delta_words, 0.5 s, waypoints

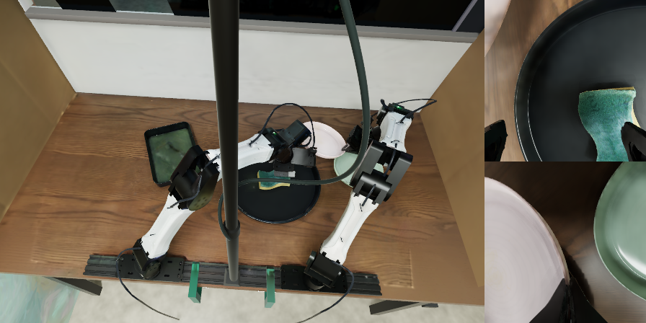R 393 803 603, -40 88 26, 77 48 -42, 3. L 183 802 552, 34 86 39, -9 44 -89, 85. Camera 923, 2 83 56, 100 -2 0

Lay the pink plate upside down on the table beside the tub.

R close 3 L right 26 up 60 away 11 tipaway 29 cw 34 tipright 1 open 1
